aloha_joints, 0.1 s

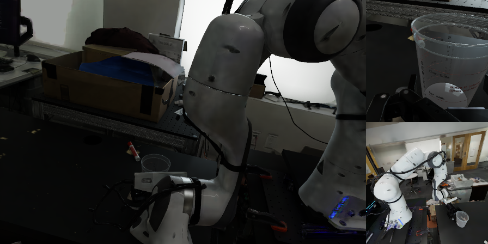R joints 23 57 2 -115 -84 103 -9, 491 -32 42, 34 -91 -25, -94 -35 1, 88. Camera 397 576 566, 6 -90 -44, -98 -14 16
[0.402, 0.999, 0.027, -2.012, -1.472, 1.802, -0.161, 1.00]

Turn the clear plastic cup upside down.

[0.390, 0.997, 0.013, -2.011, -1.489, 1.818, -0.162, 1.00]
